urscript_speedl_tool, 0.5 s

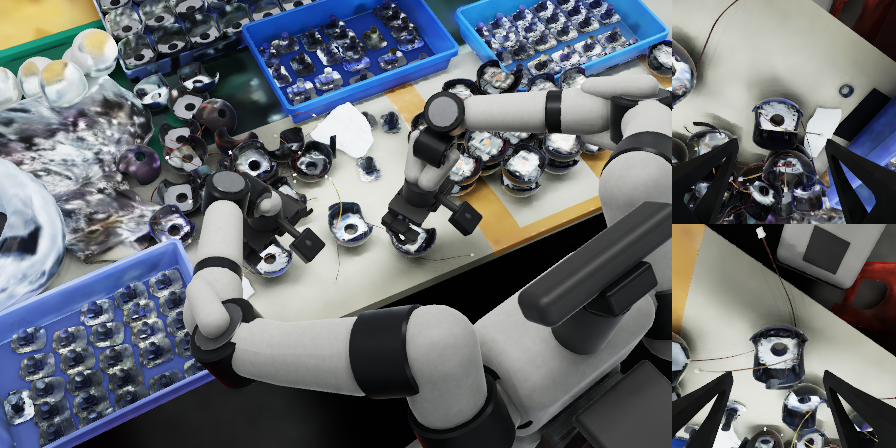R 141 1202 745, 0 100 0, -56 0 -83, 89. L -113 1188 691, 0 100 0, -61 0 -79, 89. Camera 1282, 0 85 53, 100 0 0

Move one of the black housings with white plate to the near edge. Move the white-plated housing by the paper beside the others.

speedl(in_tool([0.000, 0.000, 0.001, 0.00, 0.00, 0.00]), a=5) # right
rq_move(3) # right
speedl(in_tool([-0.022, -0.015, 0.011, -0.01, 0.00, 0.16]), a=5) # left
rq_move(2) # left
